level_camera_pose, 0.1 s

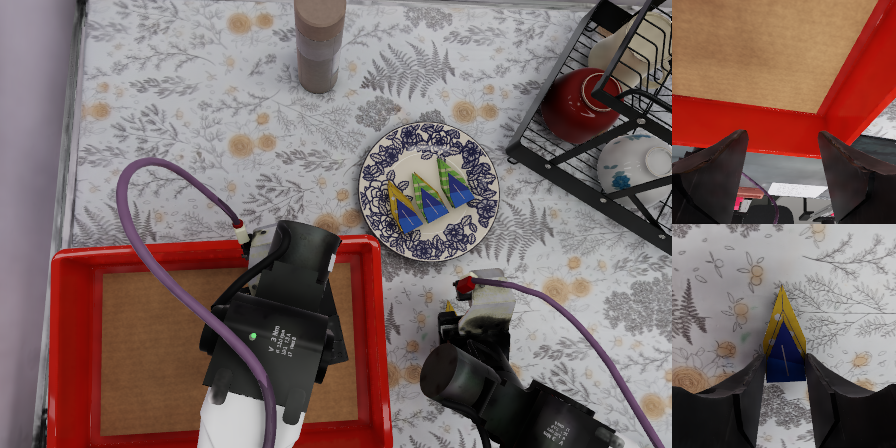R 207 676 -74, 0 87 49, 99 -5 10, 34. L -19 582 -77, -1 100 -2, 97 1 25, 58. Camera 723, 5 99 13, 100 -5 0
R552669231500587549599495510034 L495646231499600498597501525058

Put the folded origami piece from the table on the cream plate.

R550658248488588546596498529018 L495646231499600499597501525059
